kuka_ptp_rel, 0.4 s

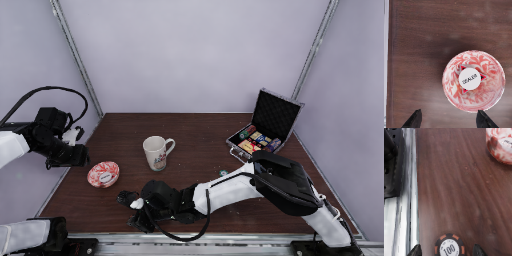R joints 80 133 87 11 0 1, 100 203 47, 14 80 -58, 98 -18 -1, 54. L joints 2 60 49 -55 0 0, 238 409 151, 41 1 -91, 4 -100 0, 57. Camera -178 6 652, 77 1 -63, 1 -100 0

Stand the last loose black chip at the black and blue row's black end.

R: PTP_REL {A1 0.00, A2 3.52, A3 -0.23, A4 3.01, A5 -0.02, A6 -0.01}
R: GRIP(54.4)
L: GRIP(56.4)
